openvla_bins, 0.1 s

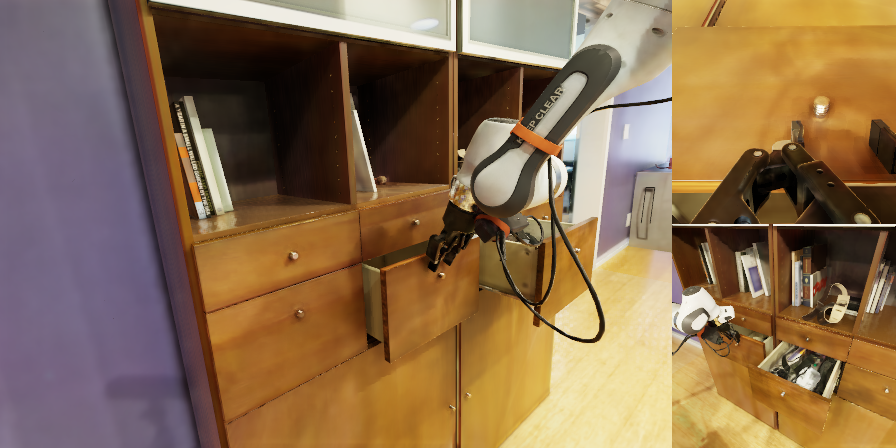R 251 95 781, -17 83 54, -81 19 -55, 54. Camera 474, -8 -97 -22

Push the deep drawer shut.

125 127 133 132 127 131 156
